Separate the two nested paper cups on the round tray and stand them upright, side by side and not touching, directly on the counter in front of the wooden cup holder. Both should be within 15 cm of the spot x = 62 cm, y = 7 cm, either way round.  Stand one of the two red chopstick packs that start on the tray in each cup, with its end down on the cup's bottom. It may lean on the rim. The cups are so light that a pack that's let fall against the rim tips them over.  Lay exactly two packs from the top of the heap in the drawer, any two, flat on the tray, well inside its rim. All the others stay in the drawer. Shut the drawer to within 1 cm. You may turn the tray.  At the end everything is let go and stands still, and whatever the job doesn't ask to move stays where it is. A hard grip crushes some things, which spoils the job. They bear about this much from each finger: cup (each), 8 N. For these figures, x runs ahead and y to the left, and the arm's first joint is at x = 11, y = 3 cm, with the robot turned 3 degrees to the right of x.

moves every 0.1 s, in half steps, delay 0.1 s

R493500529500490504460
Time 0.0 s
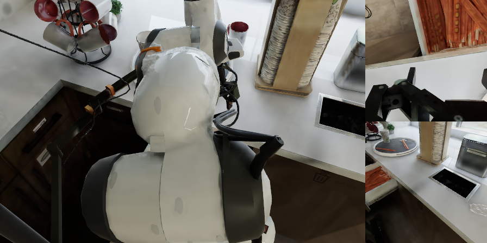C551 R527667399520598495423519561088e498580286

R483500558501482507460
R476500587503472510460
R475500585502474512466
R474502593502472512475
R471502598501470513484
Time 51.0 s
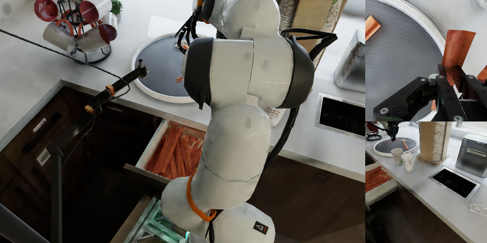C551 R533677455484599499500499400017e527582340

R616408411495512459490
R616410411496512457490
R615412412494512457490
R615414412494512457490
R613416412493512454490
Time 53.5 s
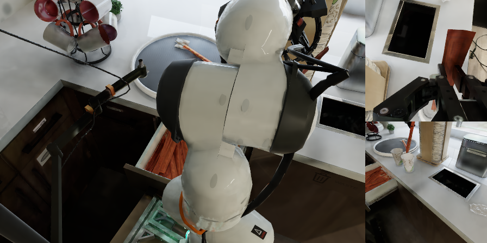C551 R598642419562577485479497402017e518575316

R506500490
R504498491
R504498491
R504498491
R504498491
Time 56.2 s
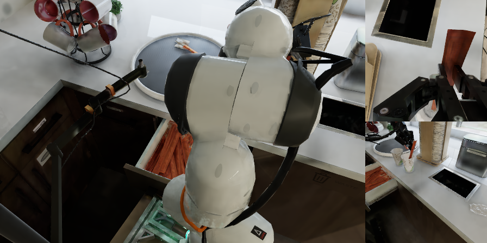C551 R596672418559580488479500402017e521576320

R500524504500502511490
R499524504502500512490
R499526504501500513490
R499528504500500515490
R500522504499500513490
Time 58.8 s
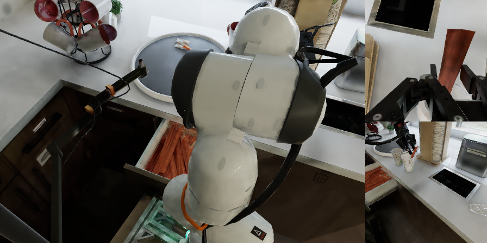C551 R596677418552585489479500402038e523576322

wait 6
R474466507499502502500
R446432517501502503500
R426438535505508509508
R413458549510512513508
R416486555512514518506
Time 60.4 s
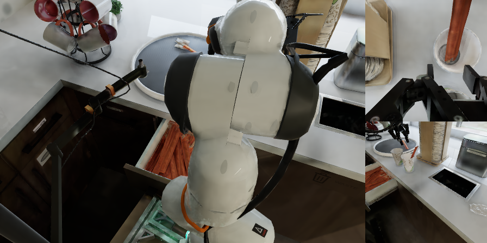C551 R575671431535593495468507405046e521576322

R426536578514524523500
R427534581517524522500
R426534582517524522500
R428536583517524522500
R427536585519524523500
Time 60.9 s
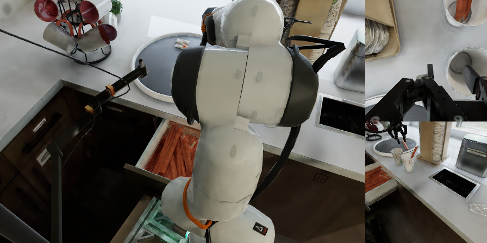C551 R561675442520598501456510411046e523578329

R428538588518522525500
R431538587516522524500
R434538590516522524500
R437540593516522526500
R439540594516522526500
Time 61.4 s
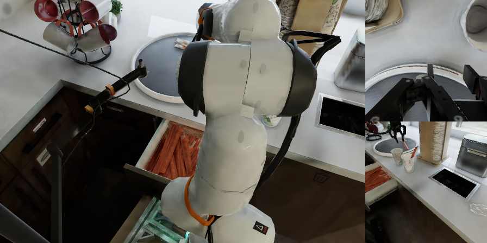C551 R548679455505599510445511417046e526580335

R444542596516520526500
R447542600515520527500
R451542601515520527500
R456542605514518529500
R459544607514518529500
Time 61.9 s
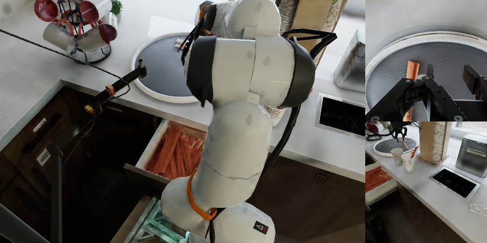C551 R539684470490597520436509424046e529585344

R465544604514516529500
R475536583511512522500
R481534574508508518500
R487528566509506516500
R488524562509506516500
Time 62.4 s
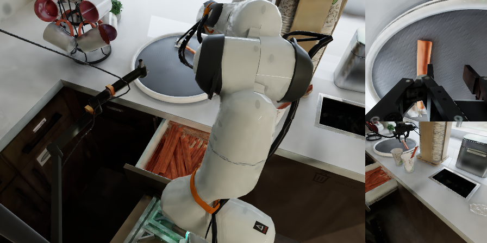C551 R533689483478593528429504430046e533591353

R490522556507504514500
R491522548506504511500
R492522542504502510500
R491520538505502509500
R492520536505502509500
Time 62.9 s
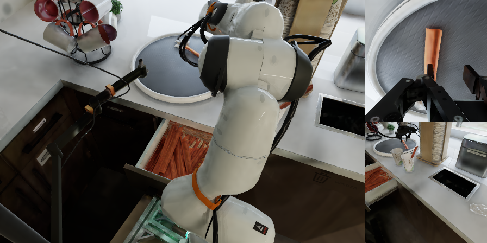C551 R532691490472591532427501432046e536595357

R492520536505502509500
R491520533505502509500
R493518527503502508500
R494516521502502505500
R495514517
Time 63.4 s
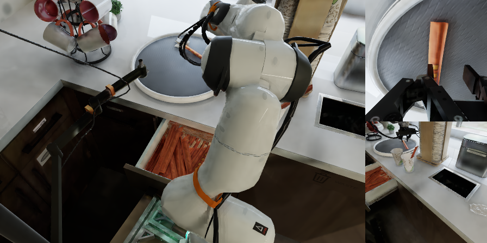C551 R532692493469589533426500432046e537597360

R497512514
R495512513
R496512511
R496512509
R499510508
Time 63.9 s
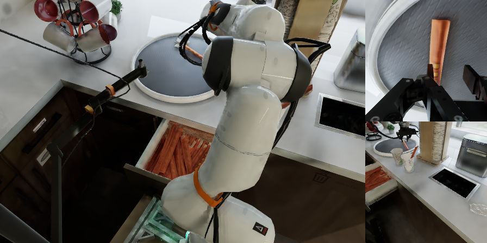C551 R531693495468589534426500432046e537598361

R500506504
hold
hold
hold
hold
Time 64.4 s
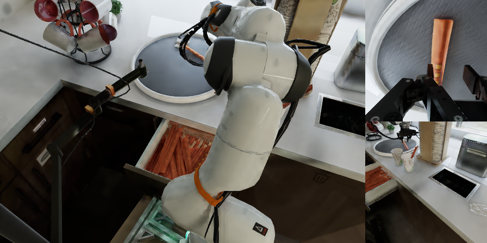C551 R531694496468588534426499433046e538599362

hold
R501500496
R501500496
R501500496
R501500496
R501500496
R501500496
R501500496
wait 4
R493526508500498500500
R487546516
R482562523500496500500
R478564528
R478560532
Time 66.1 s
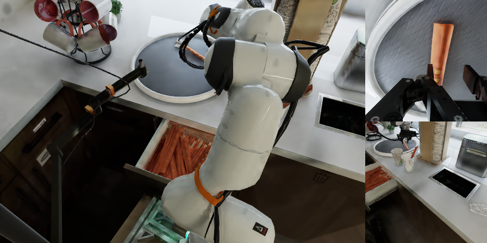C551 R530699496468589533427499432046e539601363

R481548536
R488538536504496501500
R490530535
R493526534
R493522529
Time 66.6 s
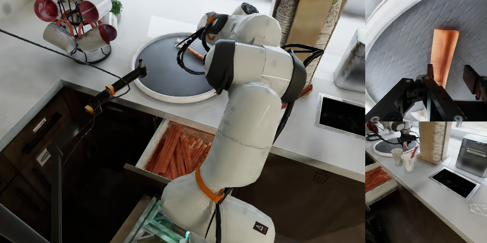C551 R528706498467589532427498431046e539605367

R491522529
R489522528
R491520527
R493512523
R494510519
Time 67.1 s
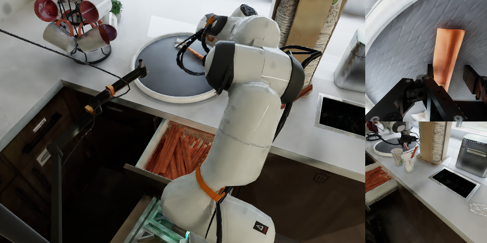C551 R527708499467589533428499431046e539607368

R494510519503498499460
R495510517503498499460
R495510517503498499460
R495512517503498499466
R496512516501498498475
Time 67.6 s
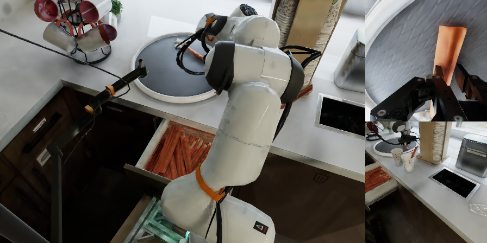C551 R527707500467588533428499431021e539607368

R497514514501498498482
R498514510500498500482
R498512506500498500482
R499512502
R499514497
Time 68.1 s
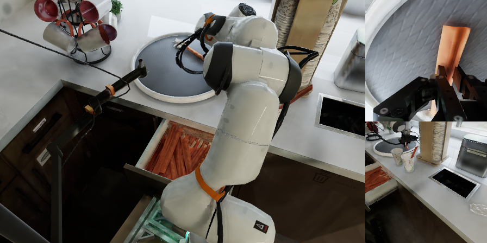C551 R526707502467588534428500431017e539609370

R500512496
R500512494
R499514493
R499514493
R499512493
R499512493
R499512493
R499514493
R499514493
R499512491
R506470481495498496490
R511428468490500492490
R529400434481500482490
R543376403472504474490
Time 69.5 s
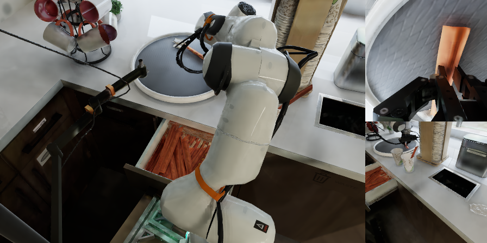C551 R527706502469589533429501430017e538608369

R535390413477506478490
R539390397474508474490
R541398381471508471490
R551398363466510467490
R536418387474508474490
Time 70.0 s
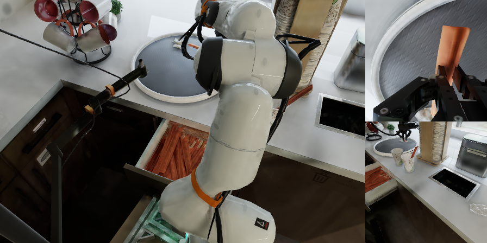C551 R535689490485597519429502430017e533598362

R538412384474510474490
R542410374471508471490
R549402362466508467490
R551390357467508465490
R534412389475508475490
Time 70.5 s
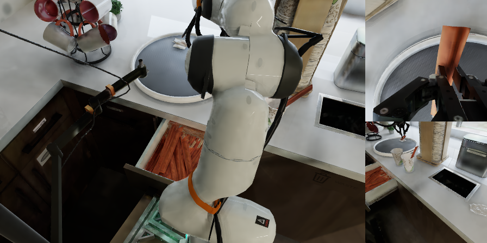C551 R543675473504600501429503430017e529591354

R535410391475508475490
R541412383472506474490
R548404369469506470490
R549394362467504470490
R548388360467504470490
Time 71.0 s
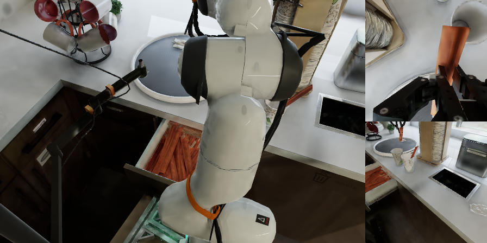C551 R552661455521596483429504430017e526586348

R549390356464502471490
R550394354464502471490
R542422373468500477490
R533448397475500481490
R523470415479500487490
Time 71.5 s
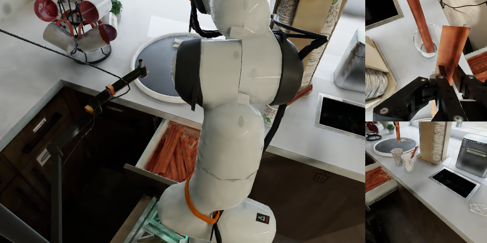C551 R561645435538585465428503430017e523583342

R518482423482500491490
R513484430486500492490
R509482435488500493490
R506478438490500494490
R505478439491498494490
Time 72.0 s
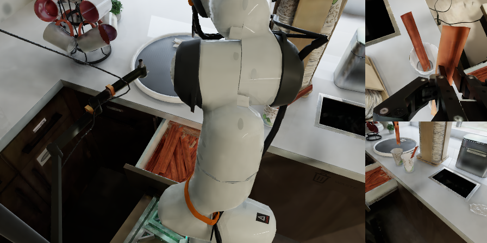C551 R565645428542580458428501430017e523582341

R505478439491498494490
R505478439491500494490
R503480443493500497490
R500480451494500498490
R501480455
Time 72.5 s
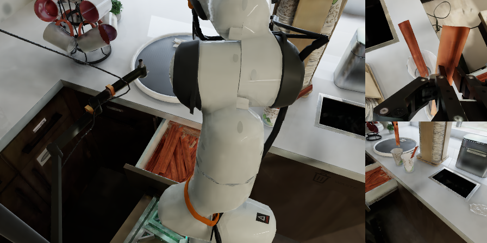C551 R566644425544578455428501430017e522581339

R499480459
R499482459
R497482460
R497484464
R497486475
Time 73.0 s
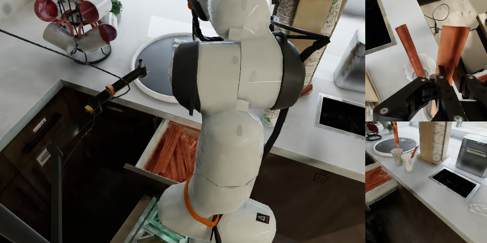C551 R566643422545577454428500430017e522581337

R499492487
R500500496
R501504503
R502506505
R501504507
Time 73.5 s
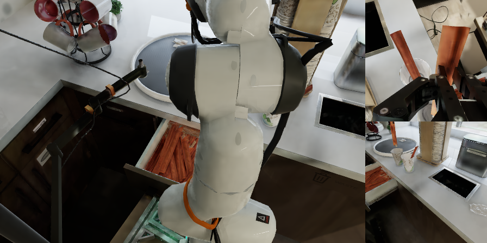C551 R566641419545577454429500430017e521579334

R503502510
R503502510
R503502510
R503502510
R503502510
R501500509
R501498509
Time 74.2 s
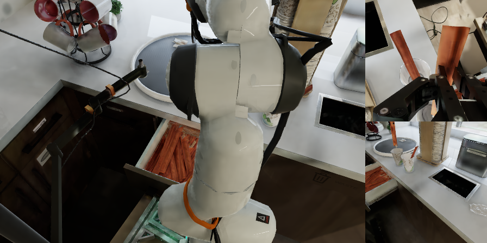C551 R566642419545576454429500430017e521579334

R501498507
R500498504
hold
hold
hold
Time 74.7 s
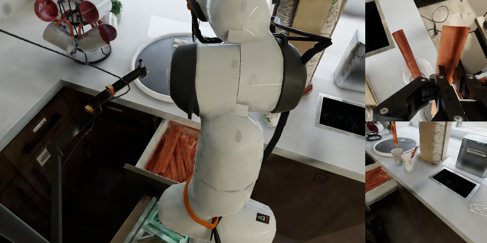C551 R566642420545577454429500430017e522580335

hold
R496532500
R494560504
R491586505
R488604502
R487610499502504501490
R486604497
R488574493
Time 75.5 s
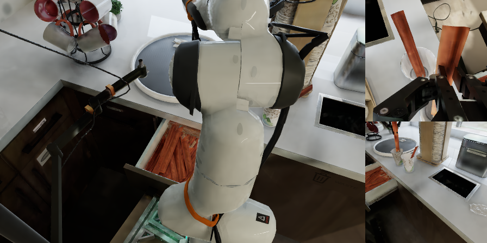C551 R566656423546576454430499429017e522581338

R487564488507504505490
R487556488510504506490
R488554487510504506490
R490542483509506506490
R488538480509506506490
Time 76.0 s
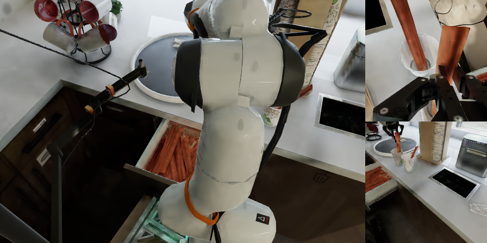C551 R566667424544578456430499428017e523582340

R488534480510506506490
R488532480510506506490
R489522478509506506490
R490518477509504506490
R490518477510504506490
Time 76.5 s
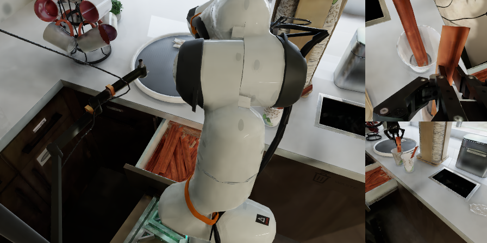C551 R566673424542581458430499429017e524582340

R490520477510504508490
R491520475510504508490
R491516475508504507490
R490510477507504505490
R490506477507504505490
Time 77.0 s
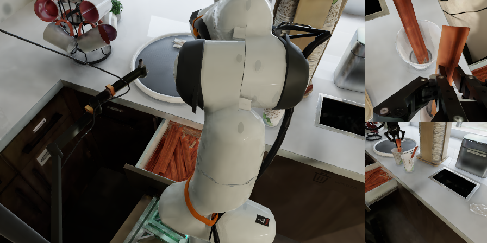C551 R566676424539583460430499429017e524581339

R489504478505504504490
R489502478505504504490
R491502479505504504490
R493502480
R495500485
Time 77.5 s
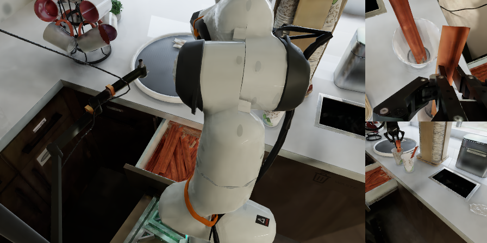C551 R565676423537584461429499430017e524581337

R495500491
R496500499
R497502503
R499502504
R499502504
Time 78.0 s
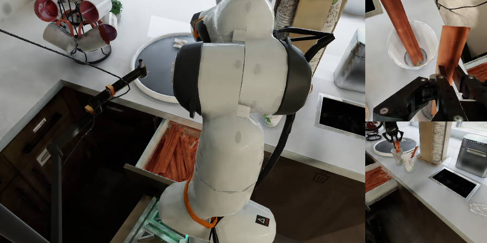C551 R564676421537585462429500430017e523580334

R500502504
R500502504
R500502504
R500502504
R500502504
R503502503
R503502503
R503500503
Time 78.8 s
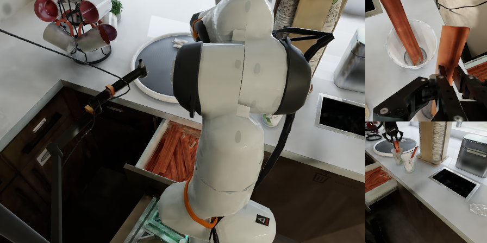C551 R564676421537585462429500430017e523580335

R502498505
R500498504
R500496504
R500498504
hold
hold
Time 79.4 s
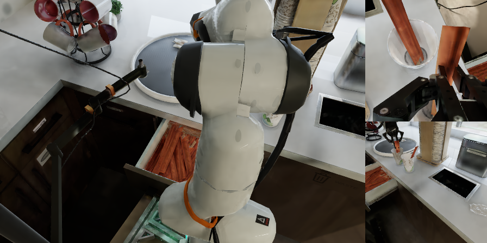C551 R564676421537585462429500430017e523580335

hold
hold
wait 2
R501498498498500499521
R501498498498500499521
R501498498498500499521
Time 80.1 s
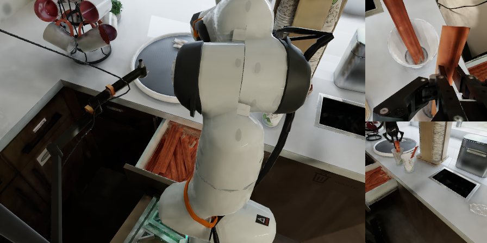C551 R564677422537585462429500430021e523580335

R501498496498500499513
R501498496
R501498496
R501498496
hold
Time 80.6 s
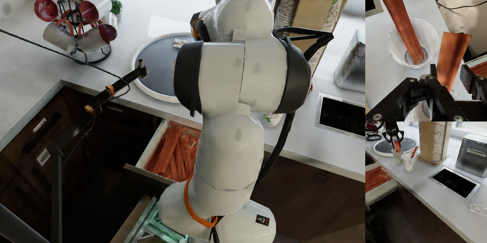C551 R564677422537585462428499430038e523580335

hold
hold
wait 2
R476468512503504499500
R452436524504508500500
R432458507509522499500
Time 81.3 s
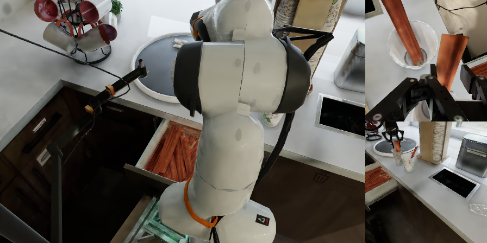C551 R564675422537584461428500431038e523580335

R424494485514534503500
R438522471511532504500
R446542452513536505500
R444554441516538504500
R447550444516534504500
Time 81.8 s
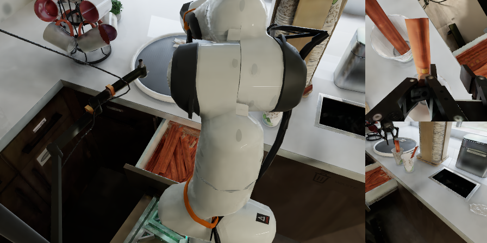C551 R553674421531586459417503444038e522580335

R445554444518534503500
R441558444521538502500
R445556448521534502500
R445562448523536503500
R444568447523536503500
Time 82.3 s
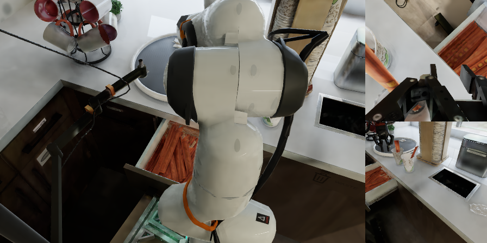C551 R544683413522588459407507464038e520578331

R447564449522536504500
R447570451520536504500
R448574453523536503500
R447576455521536502500
R448578453521538502500
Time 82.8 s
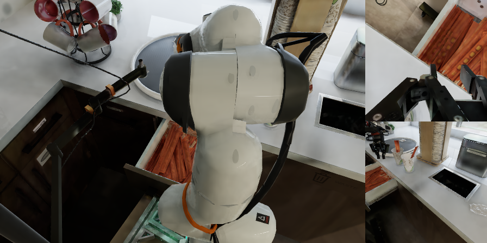C551 R536696407514592463402508485038e519577327

R447580455523540503500
R452574459521538502500
R452574457523540503500
R452576457523544503500
R461560463520538504500
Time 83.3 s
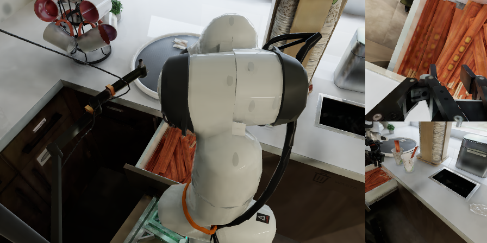C551 R527711401506595469401508507038e519577325

R463562464521540502500
R460566465523546503500
R469550470519538501500
R468556468518540503500
R469558470520542504500
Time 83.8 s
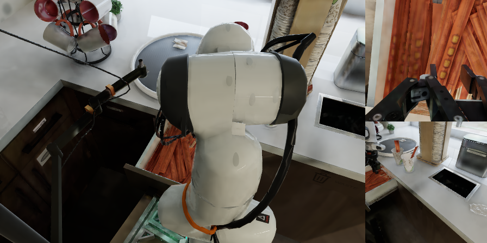C551 R521723396498597476405506530038e518577326

R473550476518536503500
R481552477514528501500
R487550484511520500500
R489548489509516499500
R490544492508514501500
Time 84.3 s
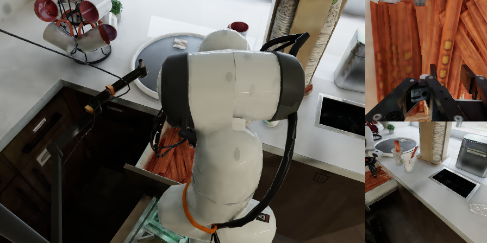C551 R517732393494598483411503545038e519577328

R492538493508512501500
R494532493506512500500
R497528492506512500500
R497524492506510500500
R496524494508510501500
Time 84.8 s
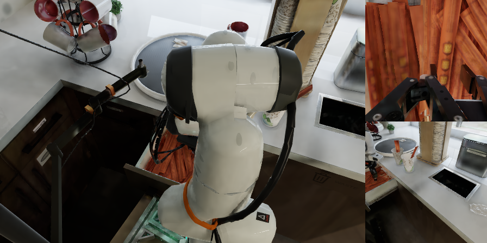C551 R516738392494599484413502549038e520579334

R497522492508510501500
R499516493506508500500
R499510493506508500500
R500504494506506500500
R500502496506506500500
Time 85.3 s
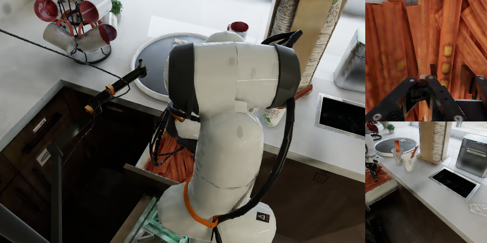C551 R515741392493599485413501550038e520580337

R500500496507506499500
R500500496507506499500
R500500494504506500500
R501498492
R501496496
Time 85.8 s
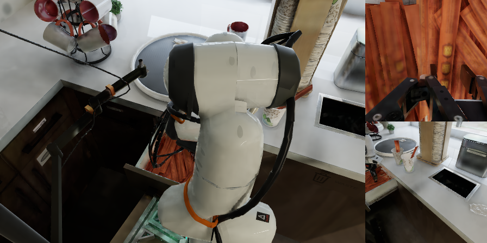C551 R515742392493599487415500552038e520580337

R501494498
R500494500
R500494500
R500496500
hold
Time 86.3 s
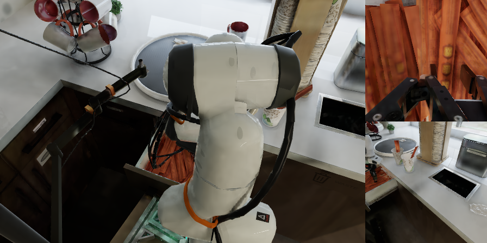C551 R515741391493599488415500553038e520580336

hold
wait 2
R500512500
R499520502498502499500
R499528502498504499500
R499532504
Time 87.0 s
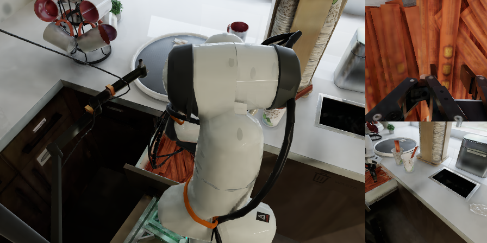C551 R515741391493599488415500553038e520580336

R500536504500504500500
R501534507
R501534507
R504534506
R503528508
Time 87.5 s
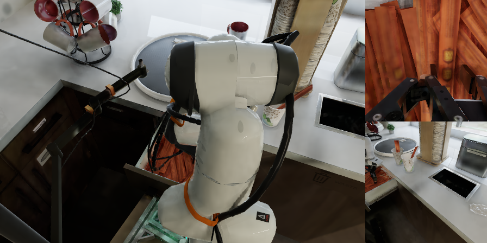C551 R514745391492599488416500555038e521582340

R505524509
R505518509498500499462
R504516510500500500462
R506514511500500500464
R506514511500500500474
